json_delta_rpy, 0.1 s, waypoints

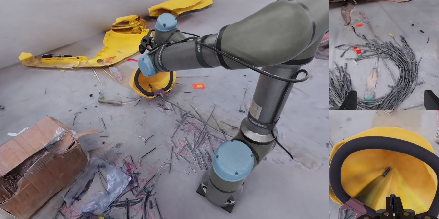R 499 -671 166, 34 -18 -92, 21 -94 26, 6. L 378 433 435, 52 0 -86, -2 -100 -2, 87. Camera -16 7 795, 39 -56 -73, -83 -56 -1

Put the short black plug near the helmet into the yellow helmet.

{"right": {"position": {"x": 25.1, "y": -11.5, "z": -55.7}, "rotation": {"roll": 0.1, "pitch": 0.0, "yaw": 0.2}, "grip": 0.00}}
